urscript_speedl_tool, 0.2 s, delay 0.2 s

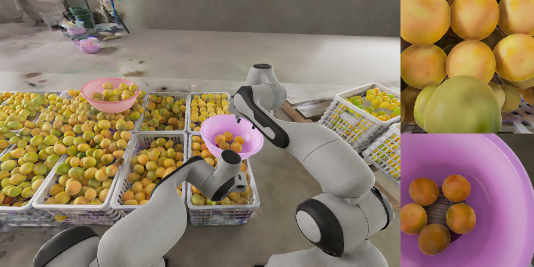R 230 549 599, 0 100 0, 83 0 -55, 66. L 107 750 345, -2 100 1, 100 2 2, 44. Camera 1083, 1 72 69, 100 -1 0

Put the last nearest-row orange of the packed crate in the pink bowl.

speedl(in_tool([0.000, 0.000, 0.000, 0.00, 0.00, 0.00]), a=5) # right
rq_move(34) # right
speedl(in_tool([-0.012, 0.012, 0.097, -0.03, -0.01, -0.02]), a=5) # left
rq_move(121) # left
